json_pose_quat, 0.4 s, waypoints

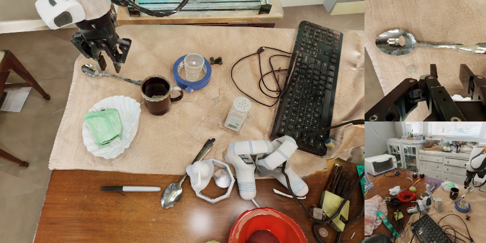R 412 -242 83, 3 -2 -100, 17 99 -2, 36. Camera 816 -60 556, -46 0 -89, 1 100 0
{"arm": {"position": [0.412, -0.242, 0.083], "rotation": [0.017, 0.083, 0.996, -0.010], "gripper": 0.036}}

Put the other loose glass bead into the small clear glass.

{"arm": {"position": [0.428, -0.302, 0.068], "rotation": [0.001, 0.001, 1.000, 0.001]}}
